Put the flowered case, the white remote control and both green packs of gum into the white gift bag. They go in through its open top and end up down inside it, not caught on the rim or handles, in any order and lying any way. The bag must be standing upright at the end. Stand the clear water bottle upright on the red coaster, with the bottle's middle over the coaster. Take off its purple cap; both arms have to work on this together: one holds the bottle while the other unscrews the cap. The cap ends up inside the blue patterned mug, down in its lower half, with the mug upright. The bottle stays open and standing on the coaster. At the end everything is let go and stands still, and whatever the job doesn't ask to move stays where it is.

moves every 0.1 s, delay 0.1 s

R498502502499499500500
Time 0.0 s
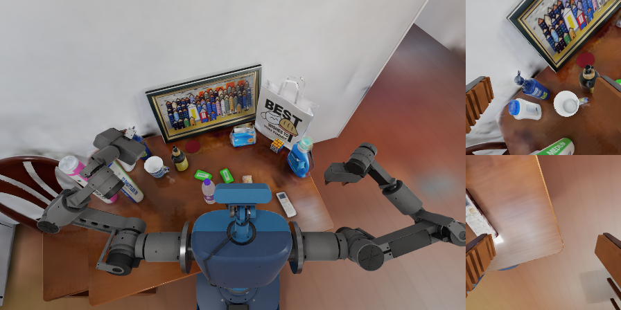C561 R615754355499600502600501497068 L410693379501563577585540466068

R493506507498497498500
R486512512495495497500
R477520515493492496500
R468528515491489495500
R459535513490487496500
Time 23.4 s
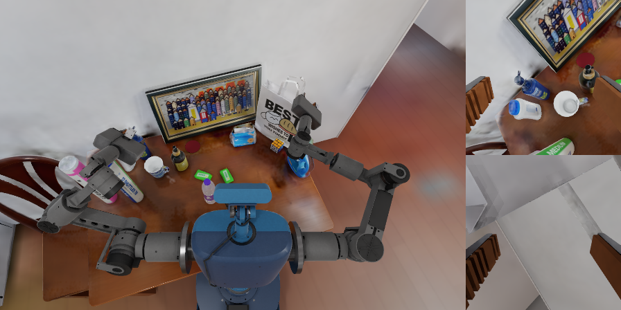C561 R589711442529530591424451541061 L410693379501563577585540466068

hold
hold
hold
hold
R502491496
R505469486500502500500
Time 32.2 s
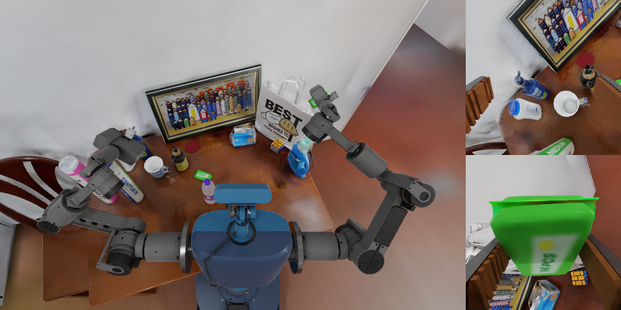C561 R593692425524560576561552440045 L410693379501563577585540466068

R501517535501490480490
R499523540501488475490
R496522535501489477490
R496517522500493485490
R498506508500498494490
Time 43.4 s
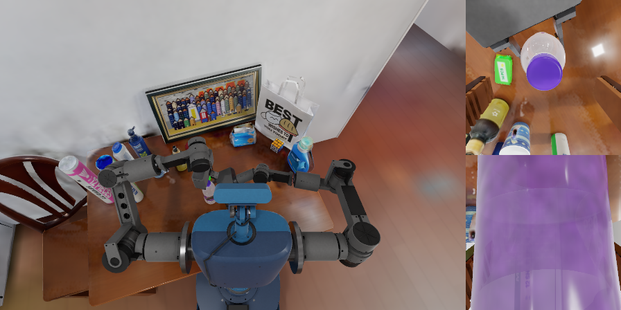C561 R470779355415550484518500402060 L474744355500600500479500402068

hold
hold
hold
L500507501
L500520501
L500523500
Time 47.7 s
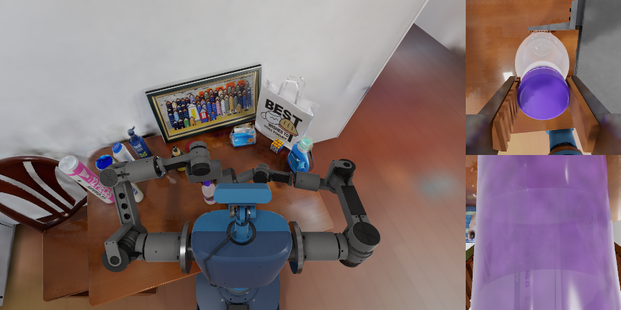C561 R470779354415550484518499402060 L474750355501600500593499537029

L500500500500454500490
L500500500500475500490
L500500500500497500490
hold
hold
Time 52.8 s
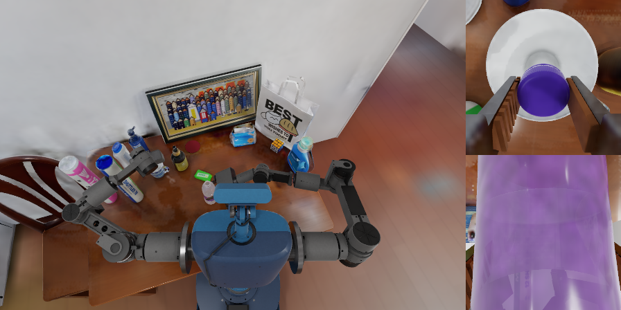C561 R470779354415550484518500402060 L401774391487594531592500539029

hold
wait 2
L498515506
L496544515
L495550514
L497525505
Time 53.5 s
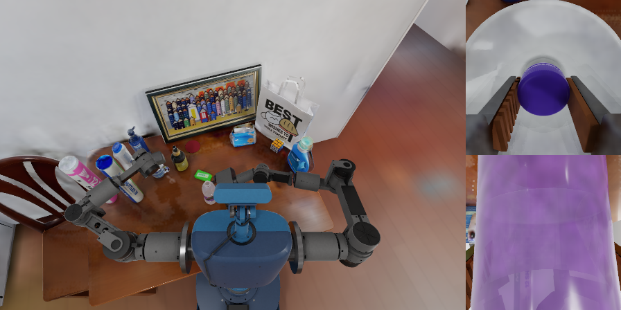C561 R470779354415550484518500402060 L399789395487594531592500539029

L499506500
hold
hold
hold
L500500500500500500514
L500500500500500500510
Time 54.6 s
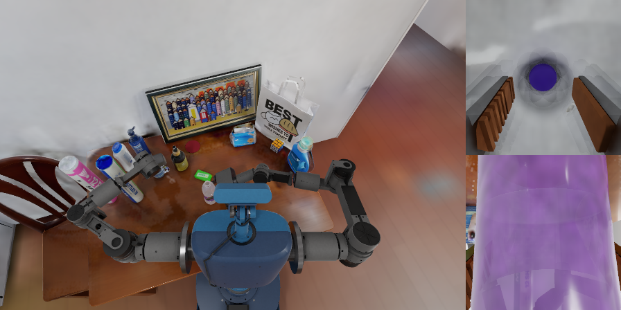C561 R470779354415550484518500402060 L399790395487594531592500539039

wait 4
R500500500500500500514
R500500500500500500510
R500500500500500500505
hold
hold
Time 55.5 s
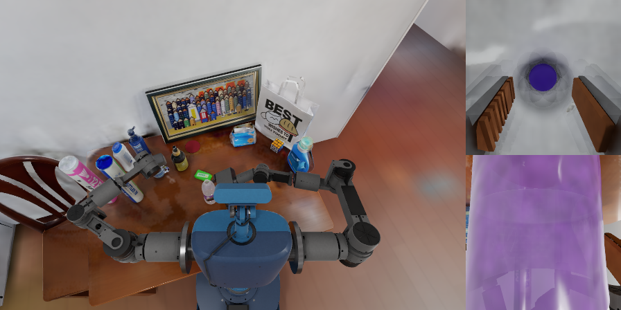C561 R470779354415550484518500402070 L399790395487594531592500539039

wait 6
R511494503
R530483507
R533481507
R517490505
R504499502
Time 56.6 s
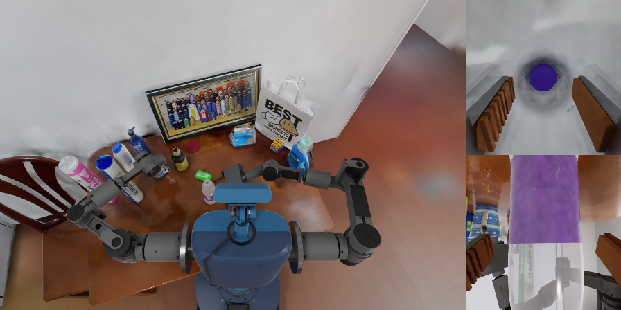C561 R481773358415550485517499401069 L399790395487594531592500539039

R500500500
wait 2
R507494502501500499500
R522478507503498498500
R536460509506497497500
R543448507507497496500
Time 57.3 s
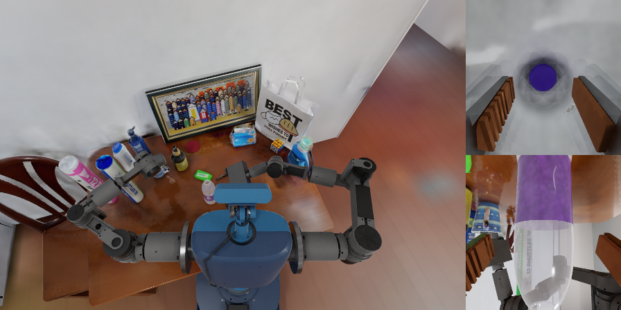C561 R489764359417553484520503402069 L399790395487594531592500539039

R539450502507497497500
R526465499504498499500
R511486500
R502497501
hold
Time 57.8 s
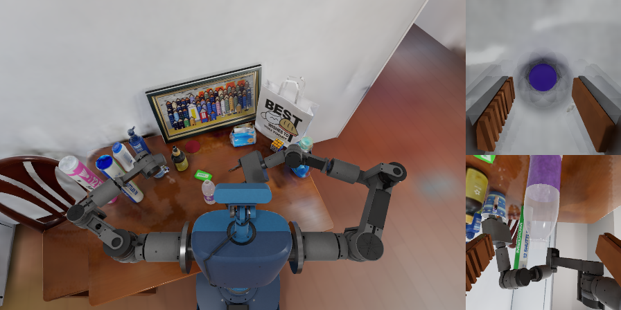C561 R501750359419556485523508403069 L399790395487594531592500539039

hold
hold
L502488496500500500507
L504476493500500500507
L506463488
L507455484500501500500
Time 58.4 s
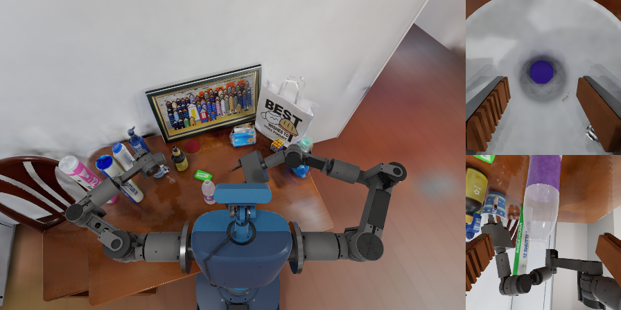C561 R501750359419556485523508403069 L401780393487594531592500539045

L510462485498509500500
L513468486496515499500
L513477488496516498500
L514482490497517497500
L513484491498517497500
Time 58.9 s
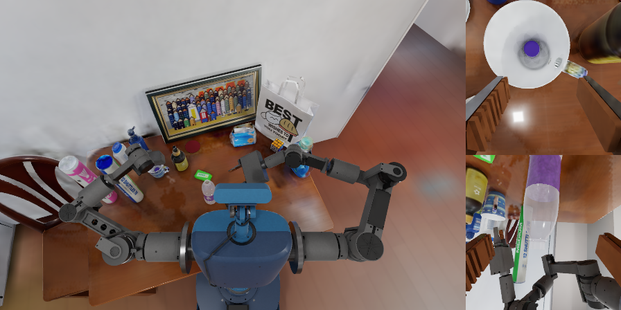C561 R501750359419556485523508403069 L408765385497596528599499513045

L513486492498517497500
L514486492499517496500
L514486492499517496500
L514486493500517497500
L515485493501517496500
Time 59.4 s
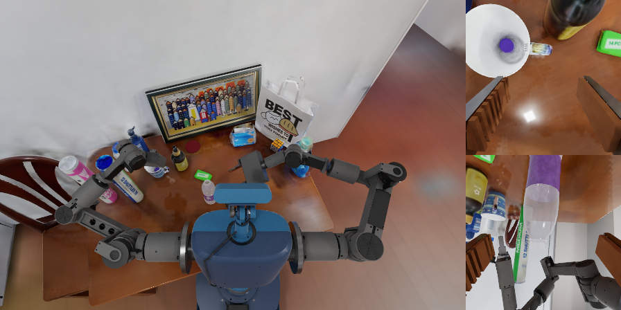C561 R501750359419556485523508403069 L415757381512596524598493479045

L514486493501516496500
L514486493502516496500
L515484493502517495500
L515484493503517495500
L514484493504516495500
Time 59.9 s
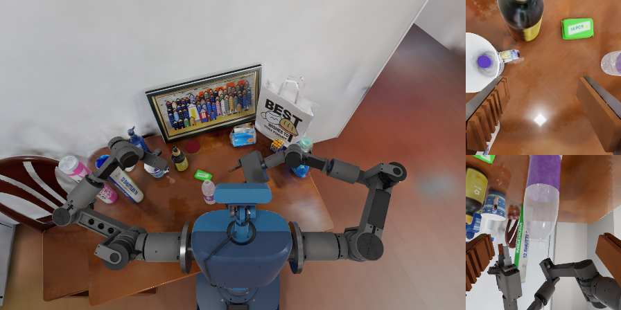C561 R501750359419556485523508403069 L423749377528594522585487448045

L514484493504516495500
L514483493504516496500
L514483493505516495500
L514482493506516495500
L513482492506515495500
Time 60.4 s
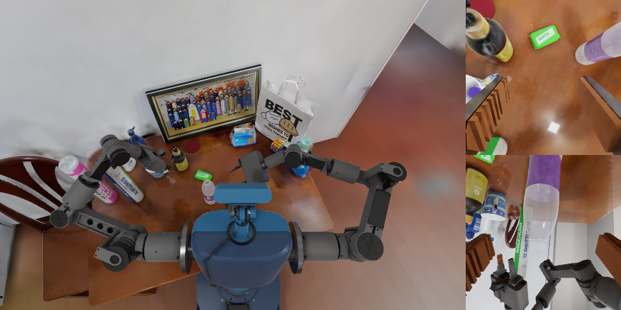C561 R501750359419556485523508403069 L432739372544588519560487421045

L512483493506514495500
L511484494505512495500
L508487495504509496500
L506490496504507497500
L503495498502504499500
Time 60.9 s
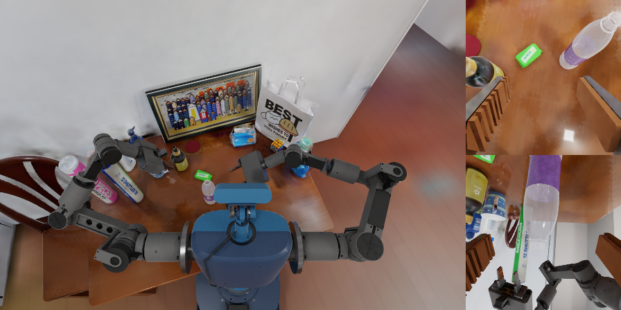C561 R501750359419556485523508403069 L436732370553583517544490411045

hold
hold
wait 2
L511505498501504500500
L538516492504516499500
L564528480506528497500
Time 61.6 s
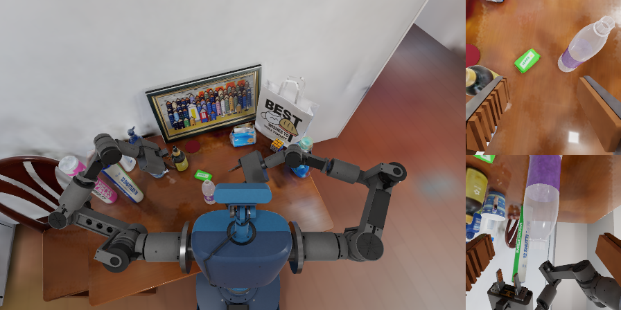C561 R501750359419556485523508403069 L444734369556582514533494406045

L574534468506532495500
L566531464505528494500
L542520473502518495500
L515508488500507498500
L503501498
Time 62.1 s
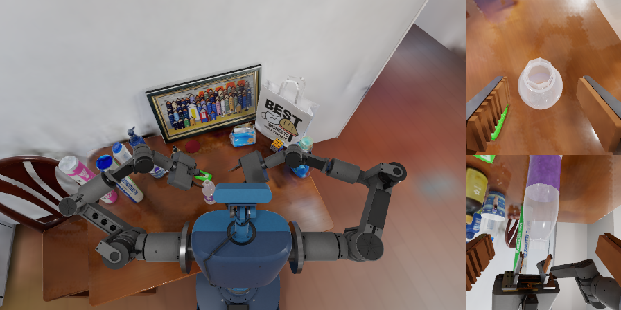C561 R501750359419556485523508403069 L471746355564576495492500400045

hold
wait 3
L505507501
L514519503
L516520502
L507509500
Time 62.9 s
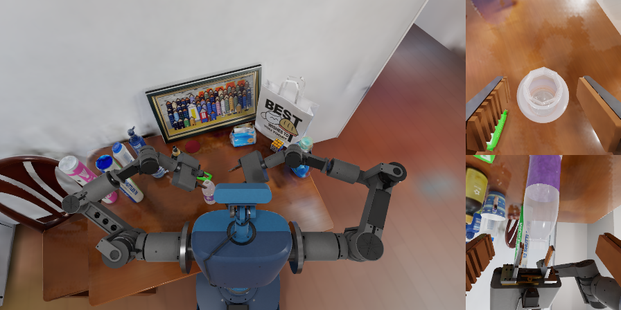C561 R501750359419556485523508403069 L476752356564576495492500400045

L501502500
hold
hold
hold
L500500500500500500460
L500500500500500500460
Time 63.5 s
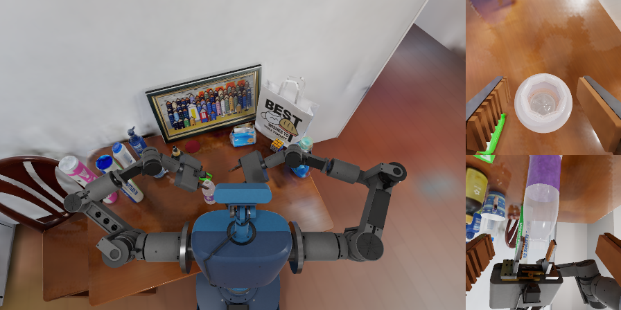C561 R501750359419556485523508403069 L476752356564576495492500400027

L500500500500500500474
L500500500500500500475
L500500500500500500475
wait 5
L499496503500498500490
L495485509500493502490
L491471516500487503490
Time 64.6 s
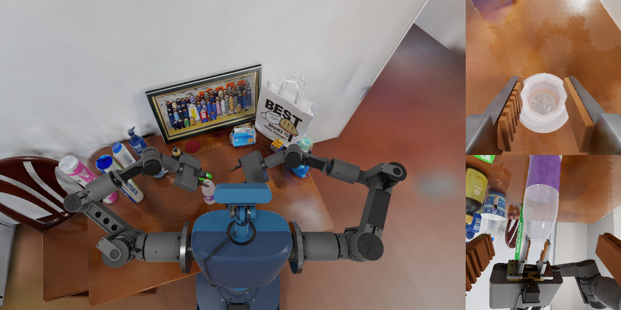C561 R501750359419556485523508403069 L475750357563577497497499400026

L487458520501482502490
L484449520501479502490
L484445516501477501490
L484444511502478499490
L486449506502481497490
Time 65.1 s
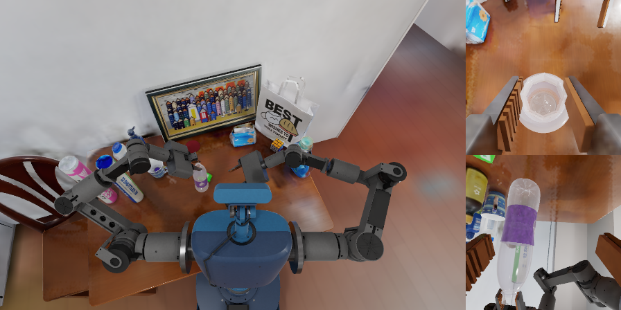C561 R501750359419556485523508403069 L466721367557578525540500408026

L489460502501485497490
L493476501501491498490
L497491500501497500490
hold
hold
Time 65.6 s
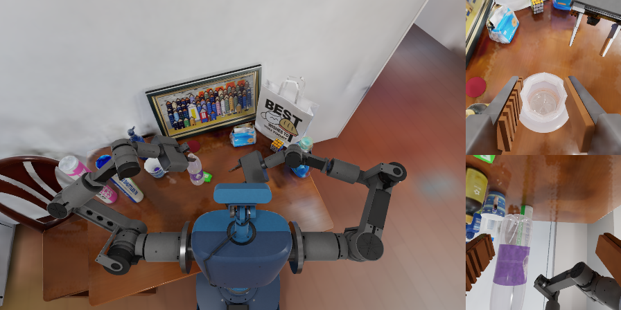C561 R501750359419556485523508403069 L463712367555577532551500414026

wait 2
L500498506500497500490
L499494522499490501490
L499488540498483502490
L500484553498476503490
L503484559499472503490
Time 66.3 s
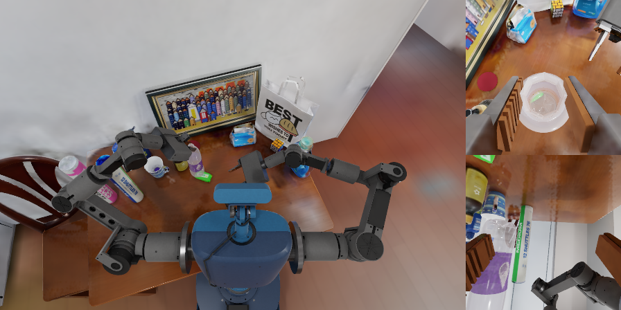C561 R501750359419556485523508403069 L463706383544579543571498430026

L505484559501470502490
L506486552502471501490
L509489541503475500490
L507492530503480499490
L504496517502488500490
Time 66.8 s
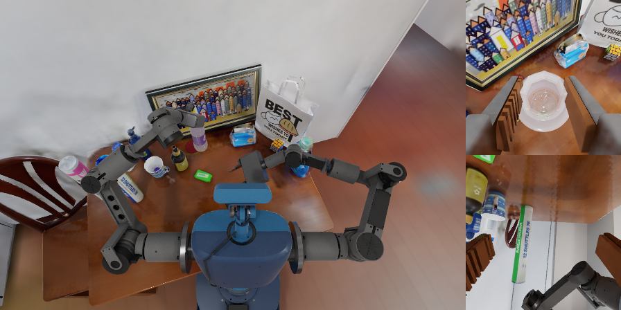C561 R501750359419556485523508403069 L465699409517577561597499474027

L502499506500496501490
hold
hold
hold
hold
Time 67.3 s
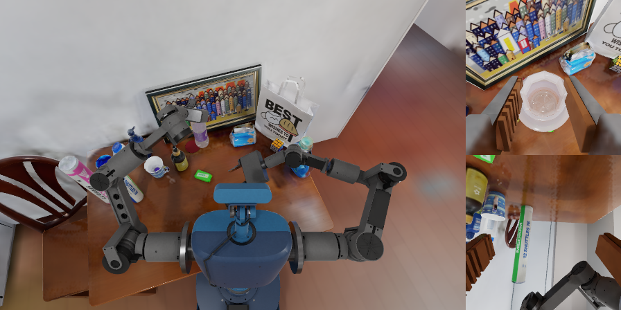C561 R501750359419556485523508403069 L465699411514577562598500478027

L497505505500498499490
L490519518499491499490
L482536533498484499490
L475552542498479499490
L471564543498475500490
L470570539499475501490
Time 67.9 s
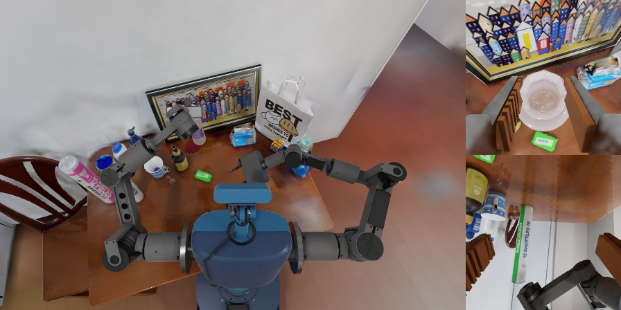C561 R501750359419556485523508403069 L454720428495579562599497511027

L472571530500477502490
L475565521500480502490
L482551512501486502490
L489531506501492502490
L496511502500497501490
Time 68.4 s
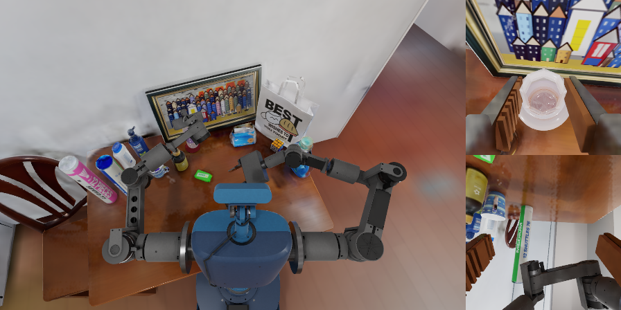C561 R501750359419556485523508403069 L442749438473577558591500542027

L499502500
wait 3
L500501500
L500502500
L500502500
L500503500
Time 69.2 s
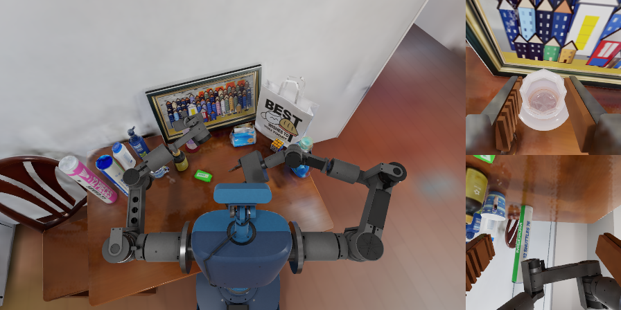C561 R501750359419556485523508403069 L442750439472577557590500543027

L500503500
L500502500
L500502500
L500502500
L500502500
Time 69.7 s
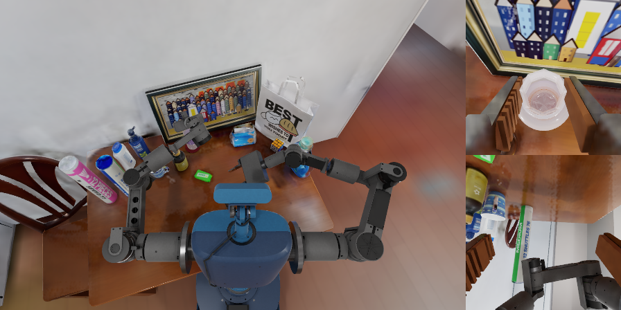C561 R501750359419556485523508403069 L442751438472577557590500543027

L500503500
L500503500
L500502500
L500502500
L500503500
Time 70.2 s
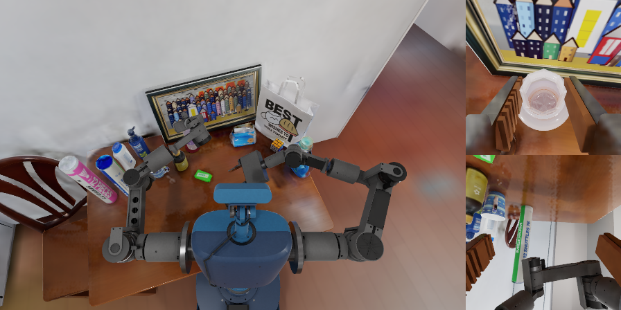C561 R501750359419556485523508403069 L442752439472577558590500543027

L500503500
L500502500
L500500500
hold
hold
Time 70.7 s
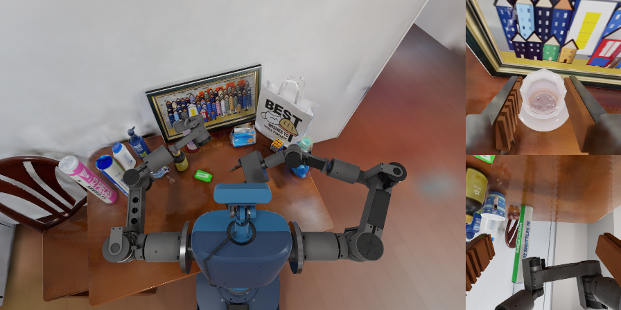C561 R501750359419556485523508403069 L442752439472576558590500543027

hold
L500500500500500500524
L500500500500500500524
L500500500500500500513
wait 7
L503493495
L505485489
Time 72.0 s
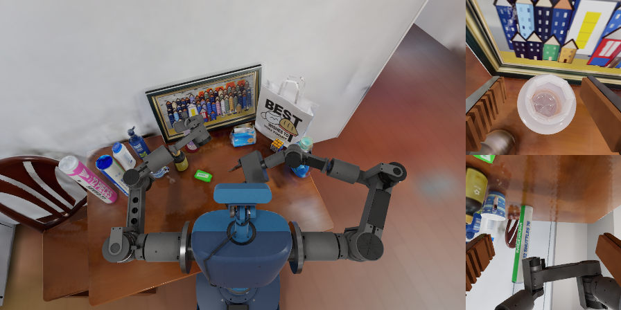C561 R501750359419556485523508403069 L443752438472577558590500543050

L502475488
L498468490501498500500
L490469497501497501500
L484473504501497501500
L485478505
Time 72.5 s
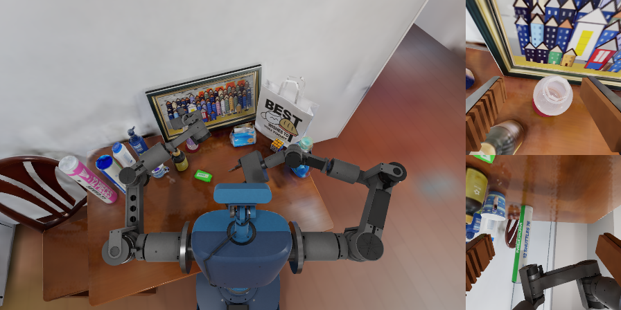C561 R501750359419556485523508403069 L439737435470576558589500546050

L489484504501498500500
L494492502
L499498500
hold
hold
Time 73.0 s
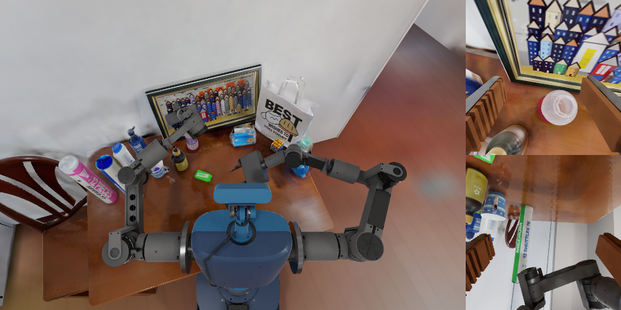C561 R501750359419556485523508403069 L436733436469575558588500548050

R500502501
R498507505500502498500
R496513511499504497500
R494518515499505496500
R492523518499507495500
R489527520499509495500
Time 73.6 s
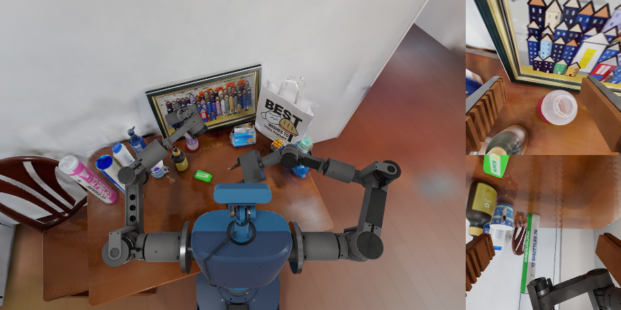C561 R499757366421561491516506401069 L436733436469575558588500548050

R487530522498510495500
R486532523499510495500
R484532523499511496500
R482531521499512497500
R481530518499511497500
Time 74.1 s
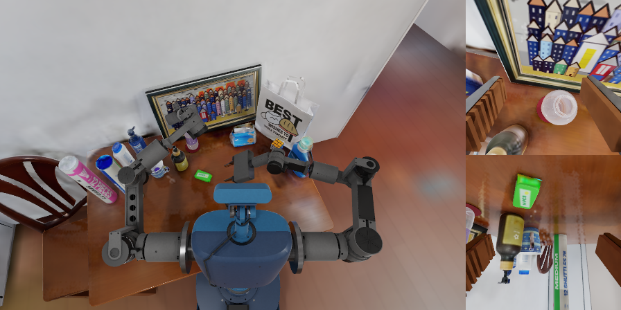C561 R490776380427568508492502400069 L436733436469575558588500548050

R479528515499511498500
R478525513500511499500
R478522510501510500500
R477519507501510501500
R477515503500508502500
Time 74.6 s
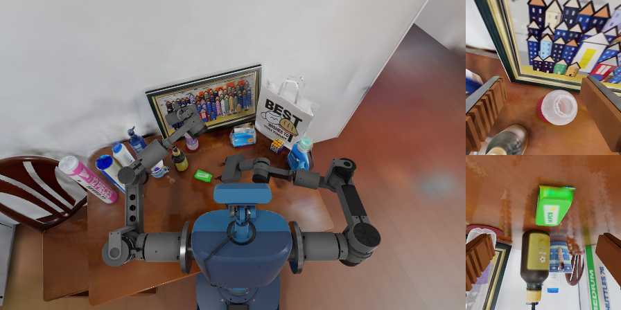C561 R480787387431569521472502404069 L436733436469575558588500548050

R478512500500507503500
R480509500500507503500
R482507498500505502500
R486505497500504502500
R489503497500503502500
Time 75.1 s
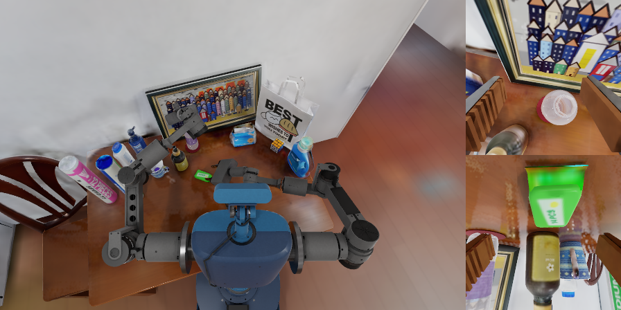C561 R470792387430565530461500408069 L436733436469575558588500548050

R494501498
R498500499
hold
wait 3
R497504501
R491512504500498500500
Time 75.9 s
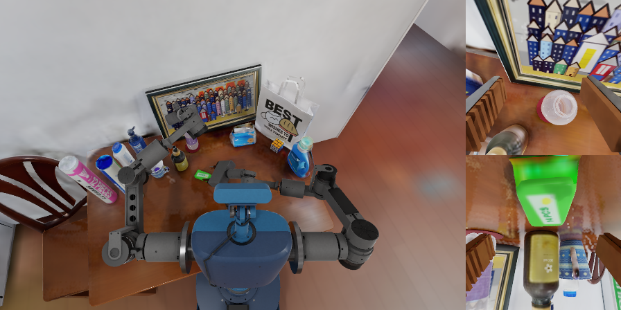C561 R468793387430565531459499409069 L436733436469575558588500548050

R485519505500497500500
R484522506499498500500
R485519503
R491512502500499501500
R495504499
